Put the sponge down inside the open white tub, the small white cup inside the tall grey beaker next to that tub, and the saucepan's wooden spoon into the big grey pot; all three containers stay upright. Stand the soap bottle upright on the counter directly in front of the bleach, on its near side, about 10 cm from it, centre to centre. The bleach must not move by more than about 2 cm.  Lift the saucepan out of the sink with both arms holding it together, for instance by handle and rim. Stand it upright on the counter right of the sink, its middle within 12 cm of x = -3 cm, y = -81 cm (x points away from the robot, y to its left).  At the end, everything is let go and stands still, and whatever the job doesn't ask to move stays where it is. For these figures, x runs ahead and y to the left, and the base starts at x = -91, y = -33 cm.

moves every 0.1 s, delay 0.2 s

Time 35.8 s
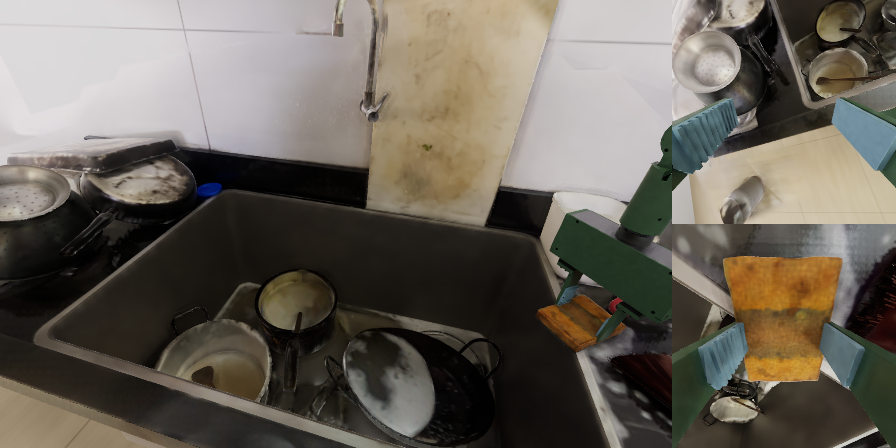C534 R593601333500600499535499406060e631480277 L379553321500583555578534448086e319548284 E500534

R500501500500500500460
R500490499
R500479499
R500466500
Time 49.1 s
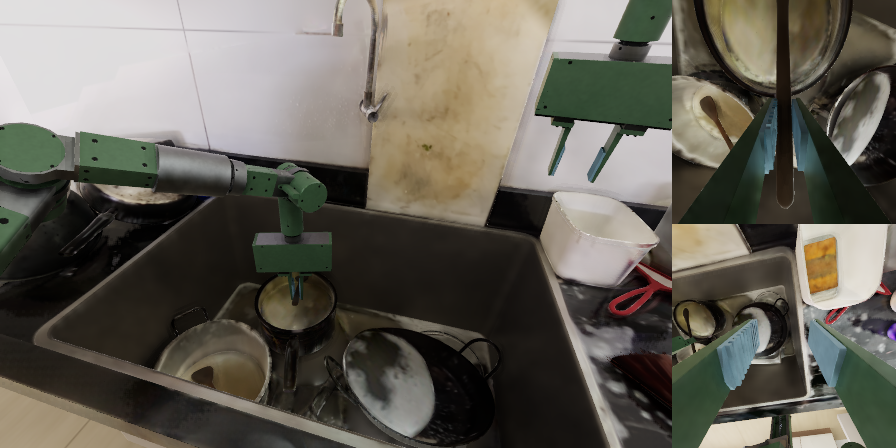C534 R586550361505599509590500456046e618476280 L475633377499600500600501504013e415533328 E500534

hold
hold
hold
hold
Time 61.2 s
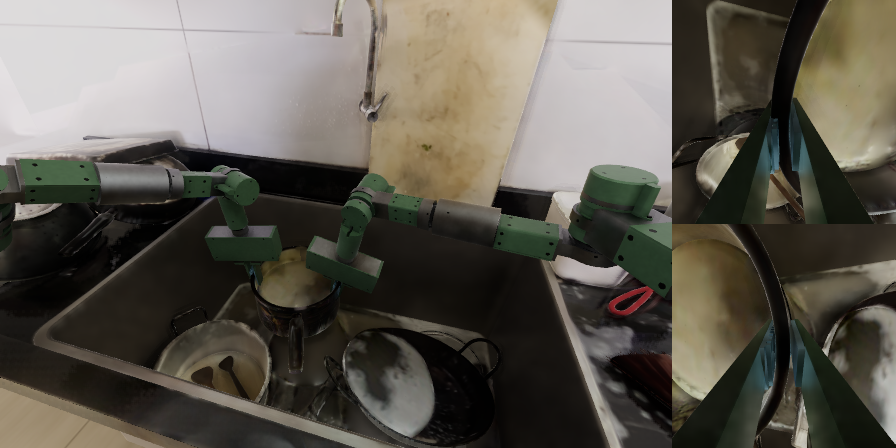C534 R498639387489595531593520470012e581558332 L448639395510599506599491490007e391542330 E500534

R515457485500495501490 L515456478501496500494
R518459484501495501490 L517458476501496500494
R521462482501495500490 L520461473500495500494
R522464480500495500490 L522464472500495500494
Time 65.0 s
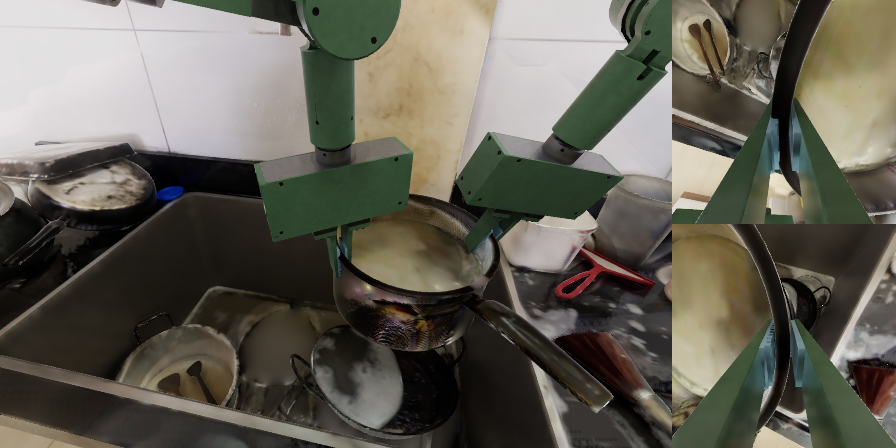C533 R553567341477595522597521513012e649519309 L505568329506599510594491532007e423482297 E500534

B497481479
B497481479
B497481479
B497481479
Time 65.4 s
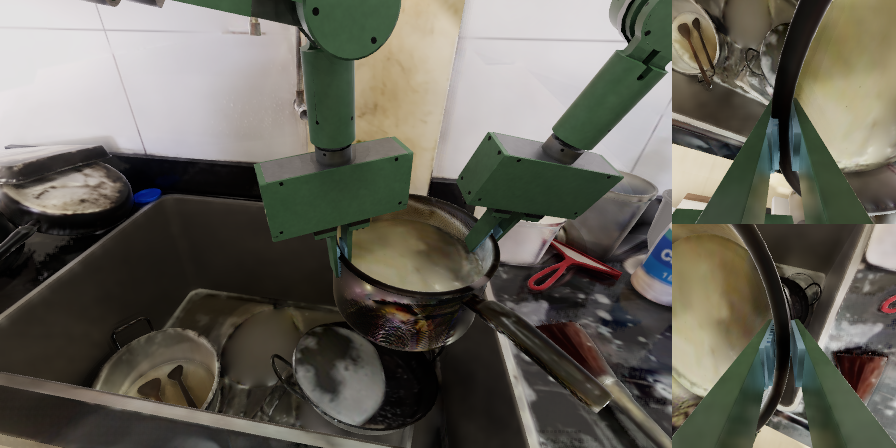C534 R553570341477595523597521510012e648523306 L505571329506599510595491529007e422486300 E500534

B497481479
B496481479
B496481479
B496481479
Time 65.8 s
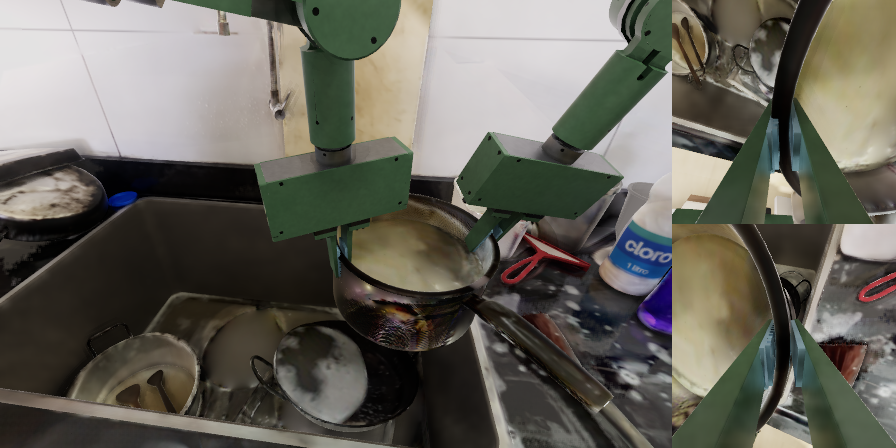C534 R553571341477595523597521512012e648524309 L504572329506599510595491531007e421487298 E500534

B495481480
B495481479
B495481479
B495481479
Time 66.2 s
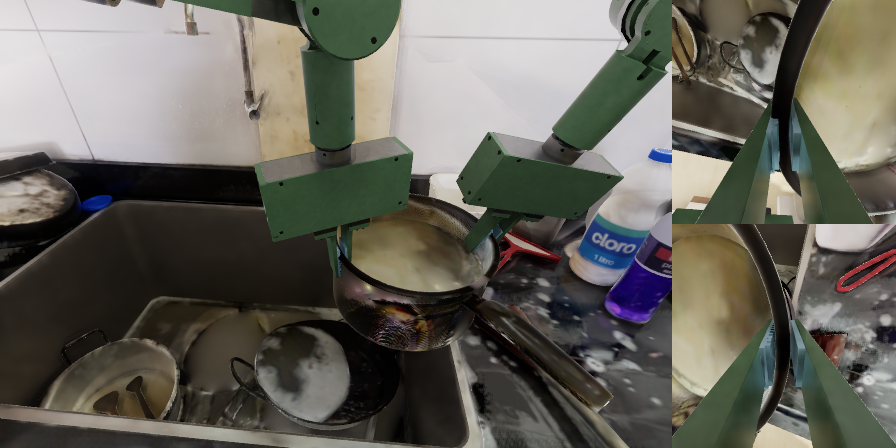C534 R556573338477595523597521511012e651526304 L508574327506599510595491530007e425489297 E500534

B495481479
B495481479
B495481480
B495481480
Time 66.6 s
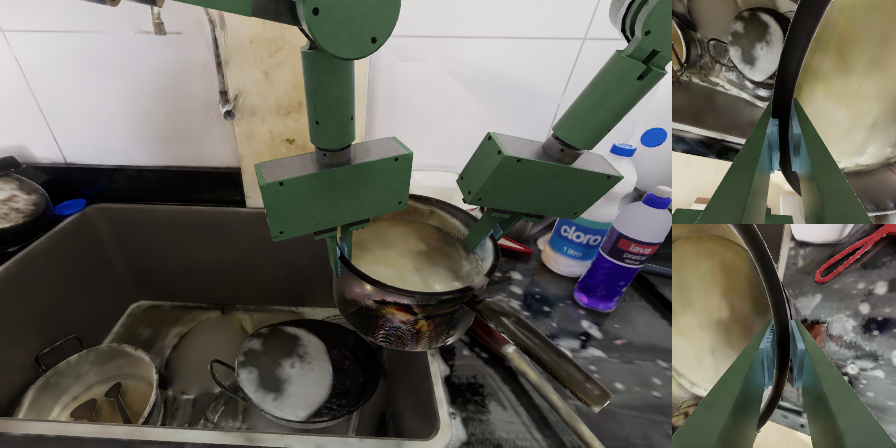C534 R551574339477595523597521511012e646527306 L502575328506599510595491530007e420490297 E500534

B495481479
B495481479
B495481479
B495482479
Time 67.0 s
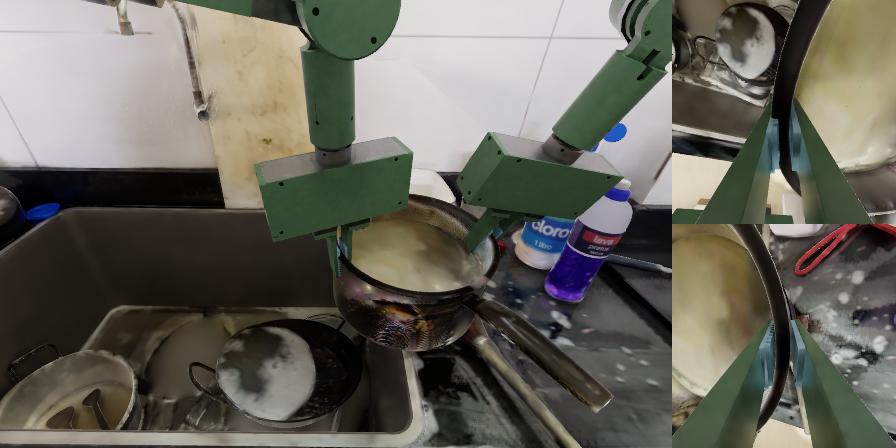C533 R554569341477595523597521512012e649521307 L506569329506599510595491531007e423484298 E500534

B495482479
B495482479
B496481479
B496481479
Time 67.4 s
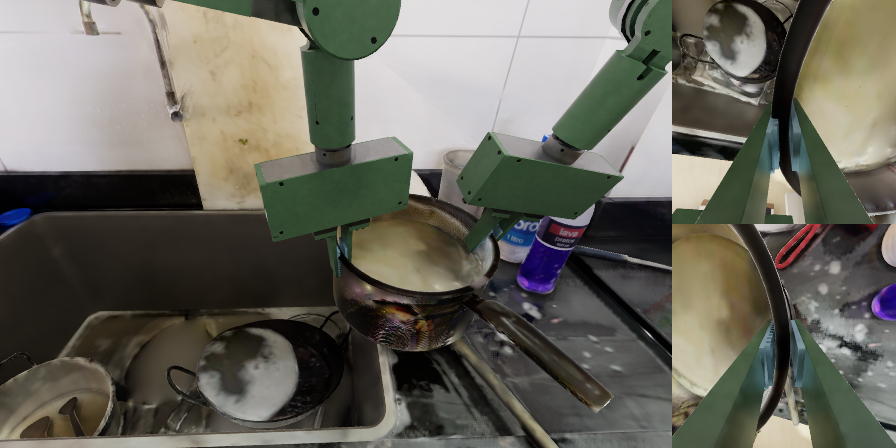C534 R553569341477595523597521513012e648522309 L504570329506599510595491531007e422485298 E500534

B496481480
B495481479
B495481479
B495481479
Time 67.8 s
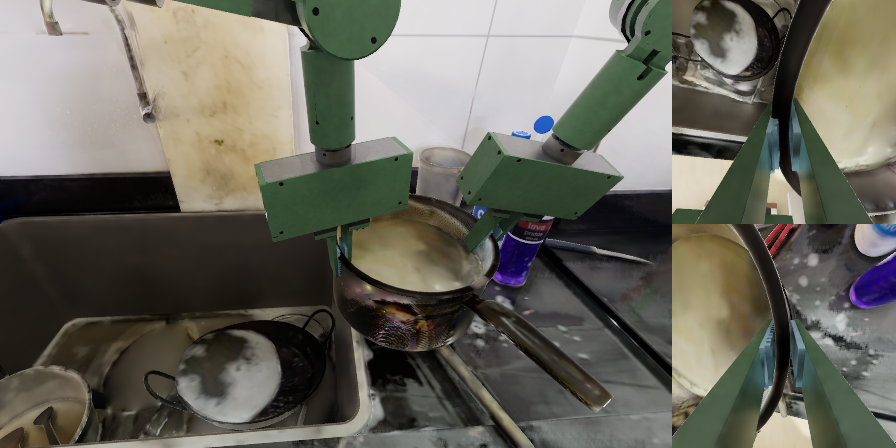C534 R553567341477595523597521512012e648520308 L505568329506599510595491531007e422483298 E500534

B495481479
B495481479
B495481479
B496481479
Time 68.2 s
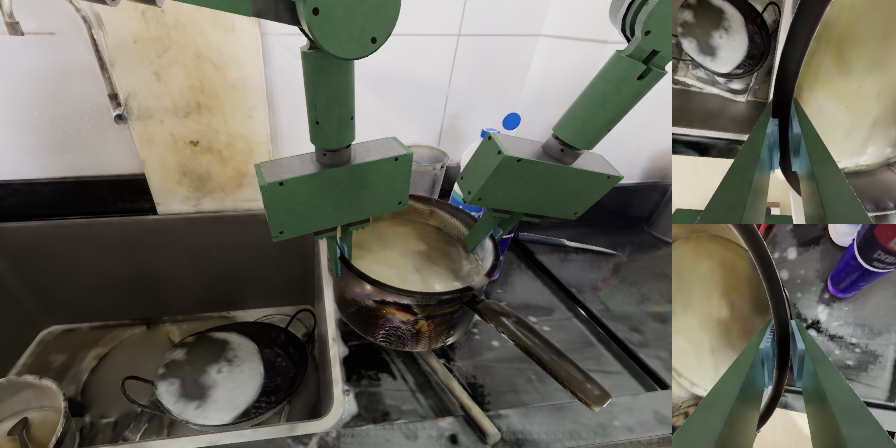C533 R551570341477595523597521511012e646522307 L503570329506599510595491530007e420485299 E500534

B496481479
B496481479
B495481480
B495481480
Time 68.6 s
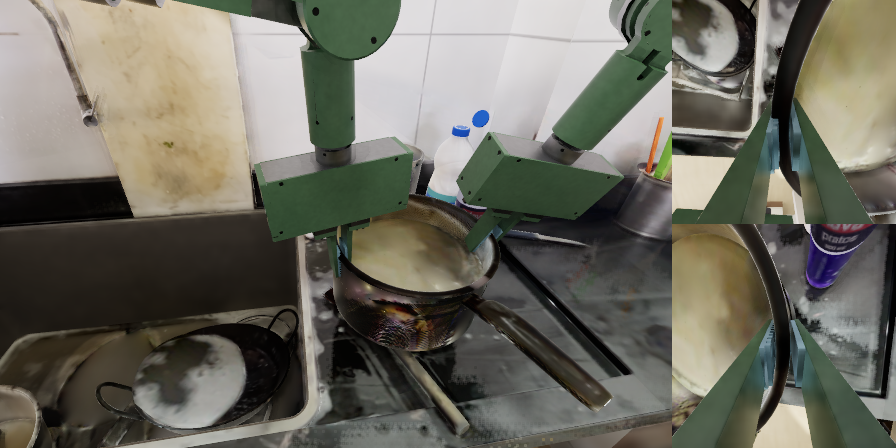C533 R553570342477595523597521511012e648522309 L505571331506599510595491530007e422485300 E500534

B495481480
B495481479
B496481479
B496481479
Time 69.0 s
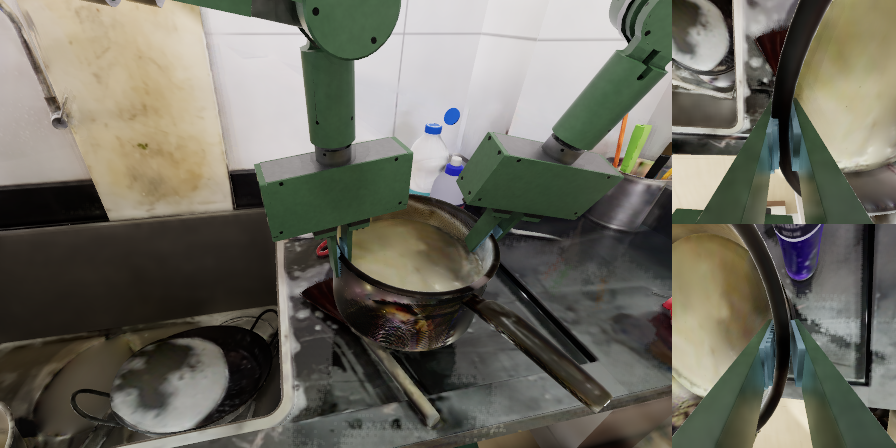C535 R554572342477595523597521511012e649524309 L506572330506599510595491530007e423487300 E500534

B496480479
B496480479
B495480479
B495481479
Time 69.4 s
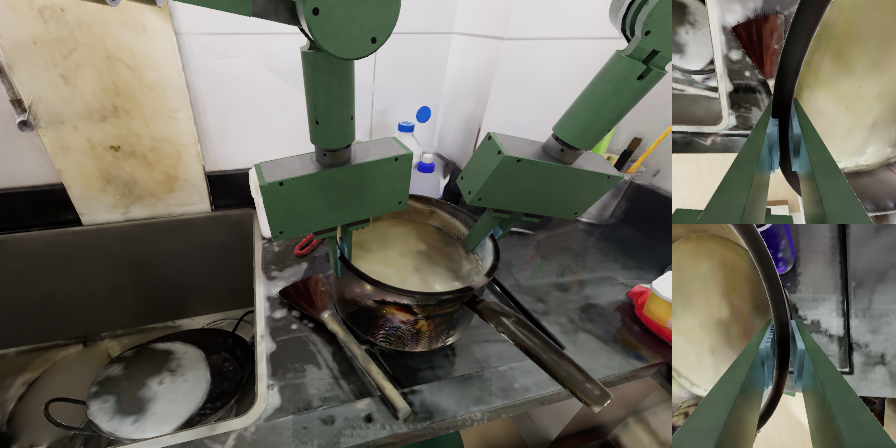C533 R554572341477595523597521512012e649524307 L506573329506599510595491531007e423487298 E500534

B495481479
B496481479
B496481479
B497485485
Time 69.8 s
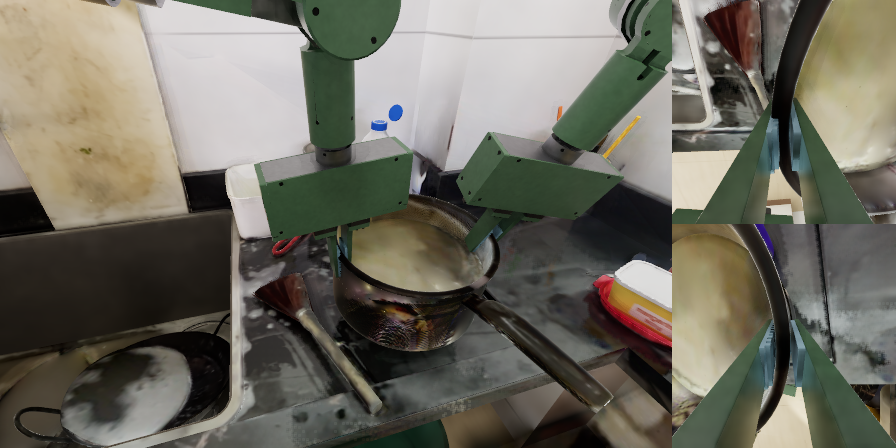C534 R555567340477595523597521511012e649520307 L506568329506599510595491530007e423483298 E500534

B498490491
B498495495
hold
hold
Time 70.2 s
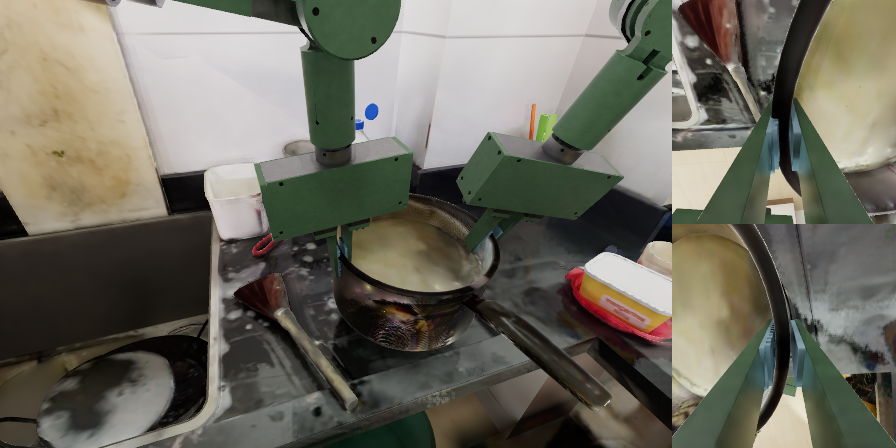C534 R552570341477595523597521512012e646522308 L503570329506599510595491531007e420485298 E500534

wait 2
R503502505 L503502505
R505504510 L506505510
R504504507 L505504508
R504504507 L504504508
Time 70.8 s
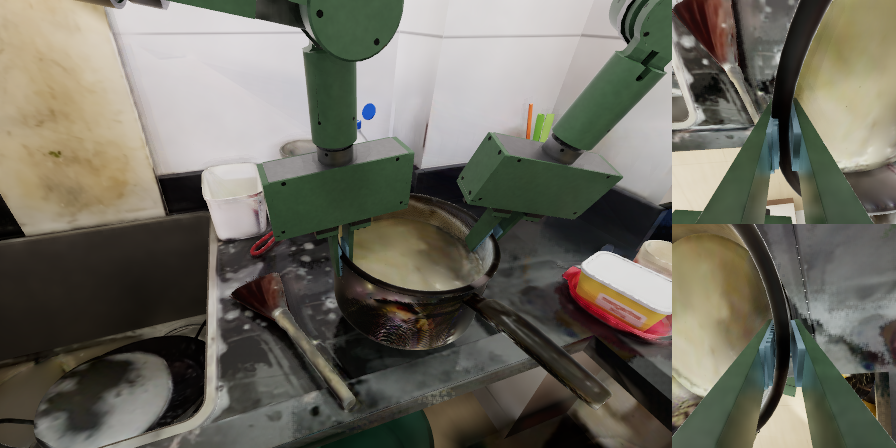C534 R552570343477595523597521512012e647523309 L503571330506599510595491531007e421486298 E500534

R505504509 L505504510
R504503507 L505503508
R503504506 L504504507
R504505507 L504505508
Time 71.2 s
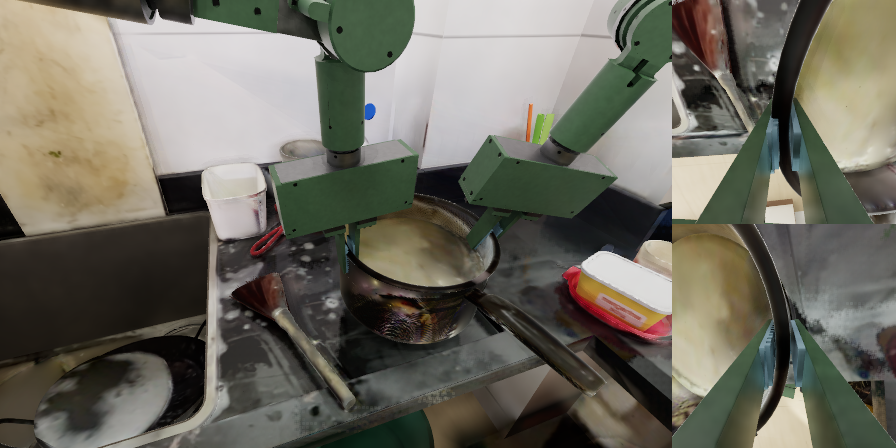C534 R554572346477595523597521512012e648524309 L505573333506599510595491531007e423488300 E500534

R504505507 L504506508
R502502504 L502503505
R500503502 L501504503
R500506501 L501506502
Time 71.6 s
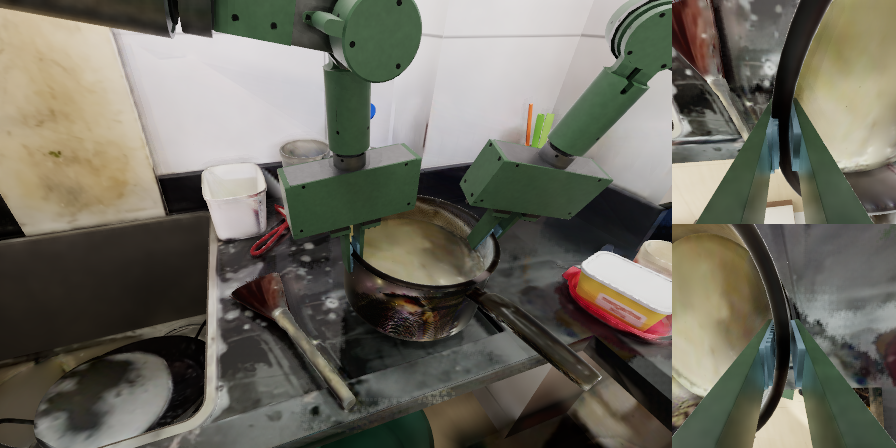C534 R555574348477595523597521512012e649526309 L507575336506599510595491531007e425490302 E500534

R501507501 L501506502
R501505501 L501505502
R500504501 L500505502
R500504500 L500505501
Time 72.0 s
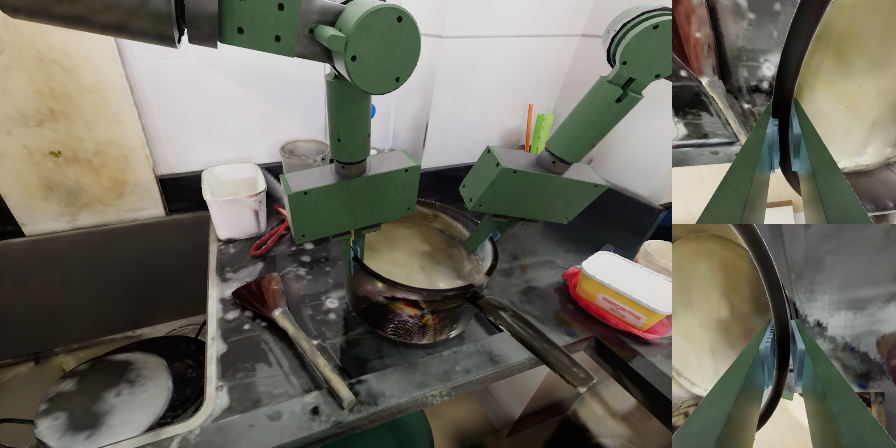C534 R556576349477595522597521512012e649527309 L507577337506599510595491531007e426490302 E500534

R499504500 L500504501
R499504500 L500503501
R500503500 L500503501
R500503500 L500503501
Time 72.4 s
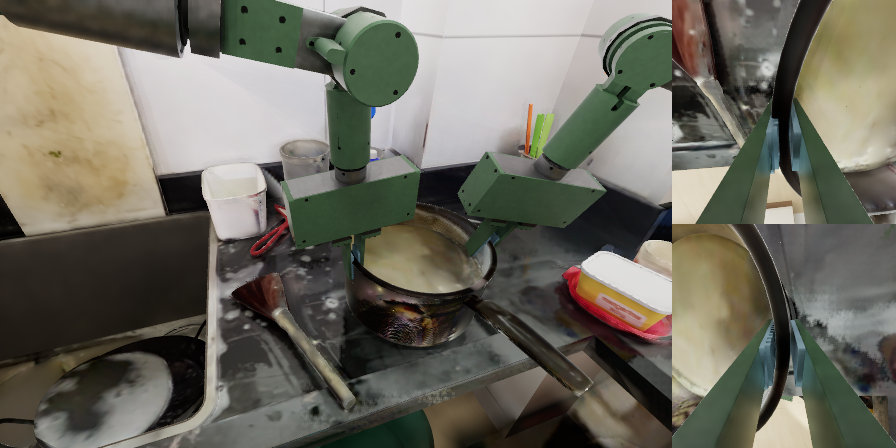C534 R556578349477595522597521513012e650528309 L507579337506599510594491532007e426491303 E500534

R500502500 L500503501
R499502500 L500502501
R499502500 L500502501
R500502500 L500502501
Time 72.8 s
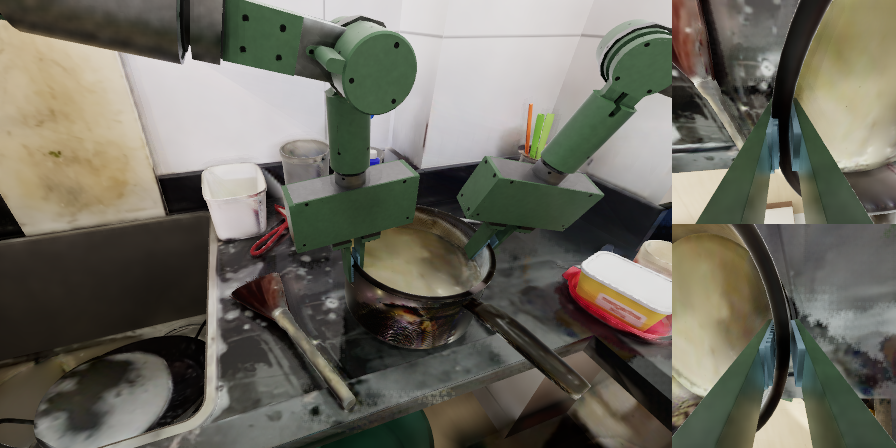C534 R556579349477595522597521513012e650529309 L507580337506599510594491531007e426491303 E500534

R500502500 L500502501
R500502500 L500502501
R500502500 L500502501
R499501500 L500502501
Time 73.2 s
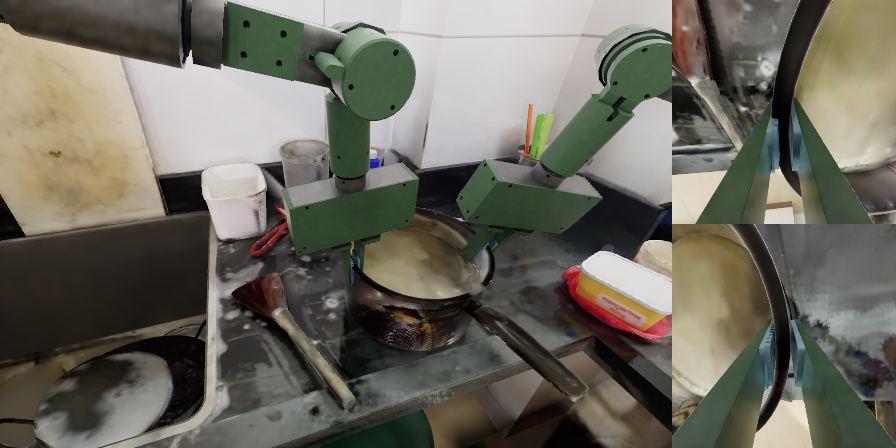C534 R556581349477595522597521513012e650529309 L507581337506599510595491531007e426491303 E500534

R499501500 L500502501
R500502500 L500502501
R500502500 L500502501
R499502500 L500502501
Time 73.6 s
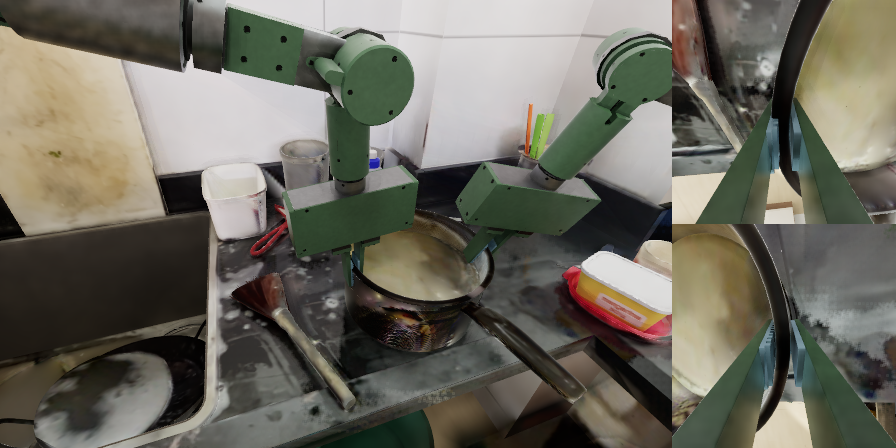C534 R556582349477595522597521513012e650530309 L507582337506599510594491531007e426492304 E500534

hold
hold
hold
hold
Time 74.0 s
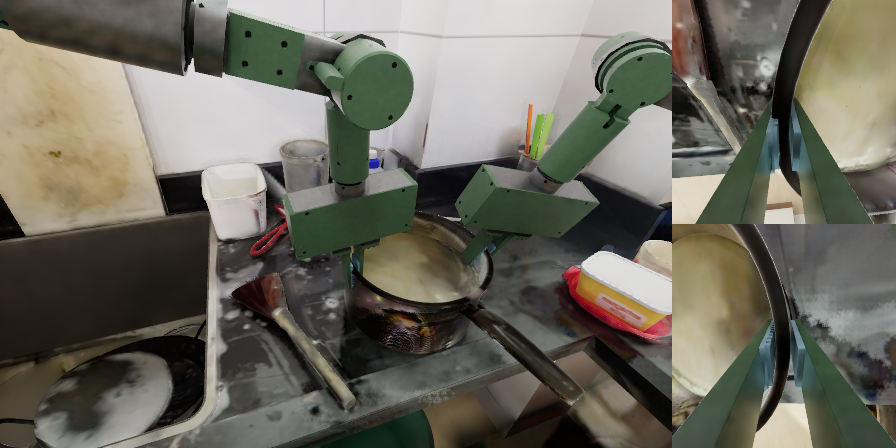C534 R556582349477595523597521513012e650530309 L507583337506599510594491532007e426492304 E500534

hold
R500500500500500500521 L500500501500500500526
R500500500500500500521 L500500500500500500526
R500500500500500500512 L500500499500502501515
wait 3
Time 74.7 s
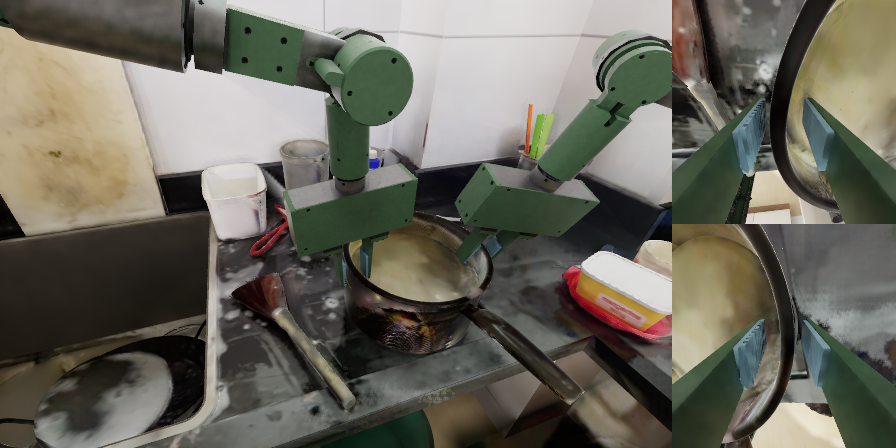C534 R555582349476594523597521513033e650530309 L508582338506599511594490533032e426492304 E500534

R504487497 L499487498
R507474494 L498473497
R510460491 L497459496
R512453489 L496450495
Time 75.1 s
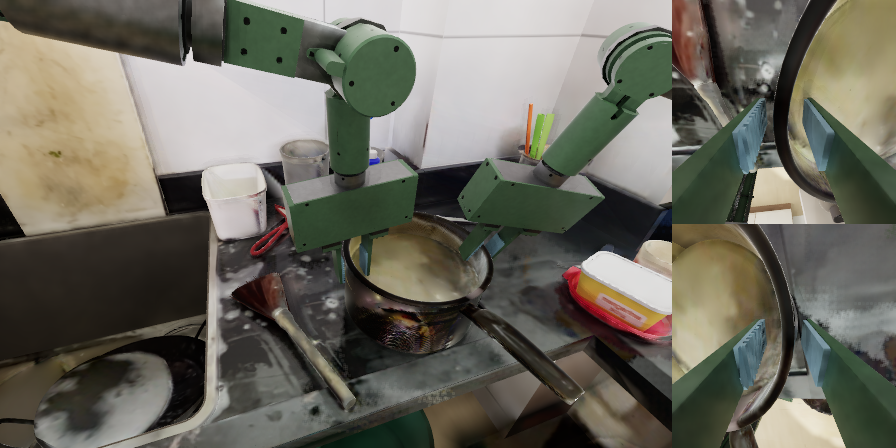C534 R557576348476594523597522513033e651527307 L507577337506599511594491532032e426490302 E500534

R511458490 L497456495
R509466492 L498465496
R505482496 L499481497
R501495499 L500495499
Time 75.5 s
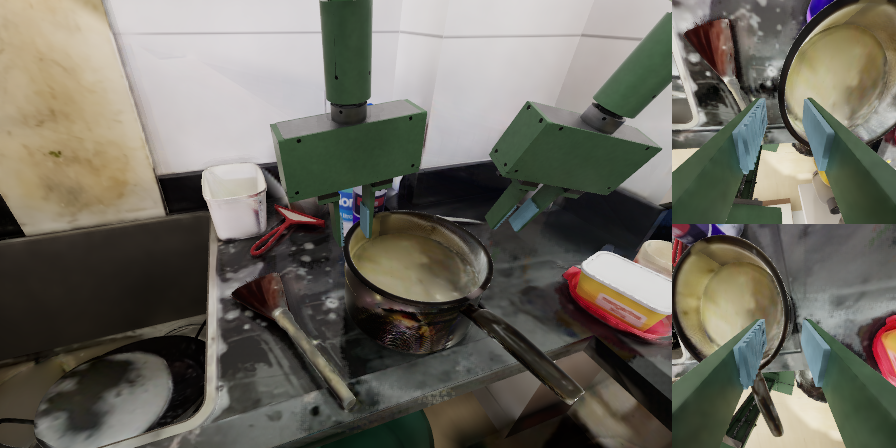C534 R560561344476594523597522513033e652521304 L506561336506599511594491533032e425486298 E500534

hold
hold
hold
hold
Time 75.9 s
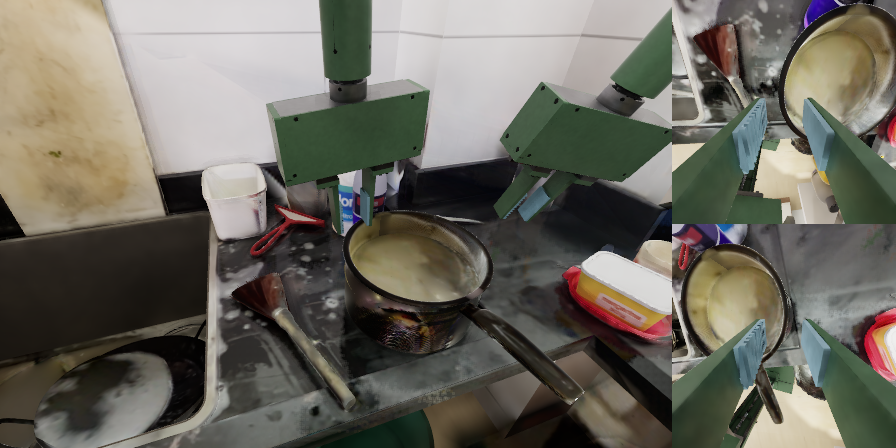C534 R561557344476594523597522513033e652520303 L506557336506599511594490533032e425485297 E500534

hold
hold
hold
hold
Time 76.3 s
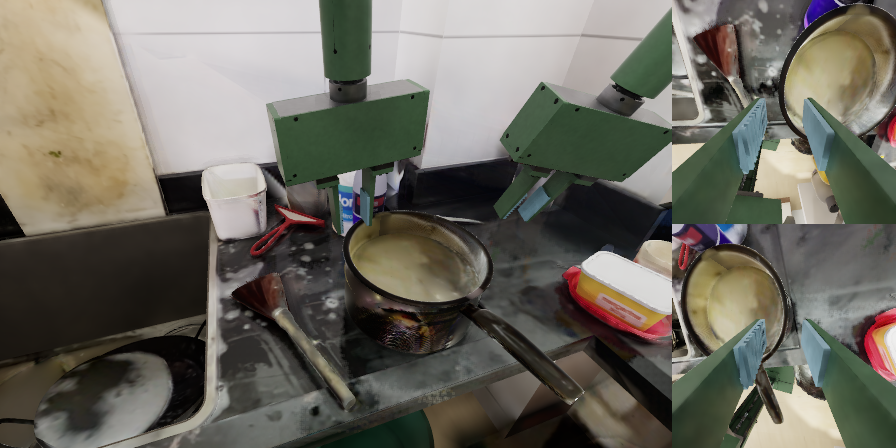C534 R561557344476594523597522513033e652520303 L506557336506599511594490533032e425485297 E500534

hold
hold
hold
hold
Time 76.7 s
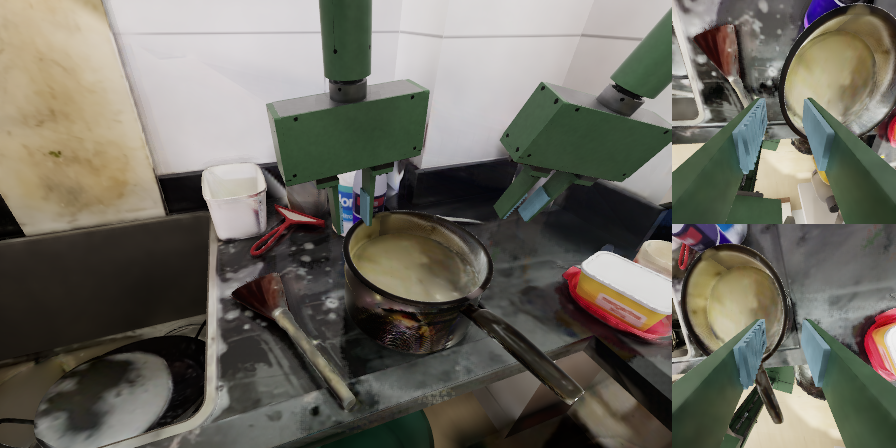C534 R561557344476594523597522513033e652520303 L506557336506599511594490533032e425485297 E500534

hold
hold
hold
hold
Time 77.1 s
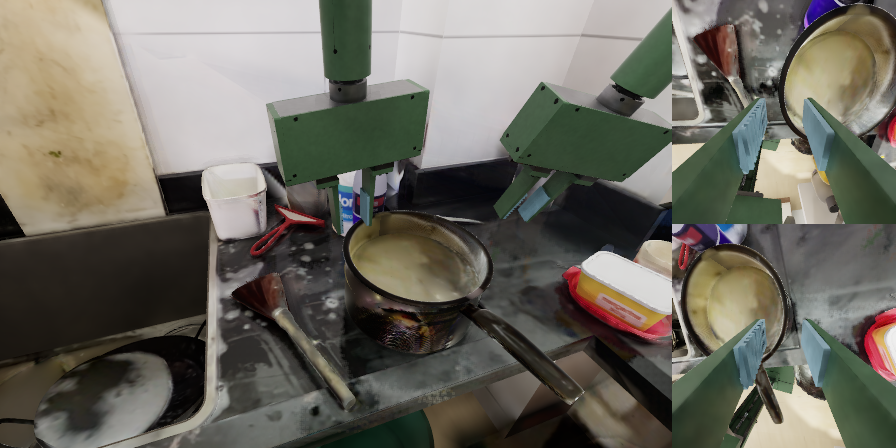C534 R561557344476594523597522513033e652520303 L506557336506599511594490533032e425485297 E500534

done
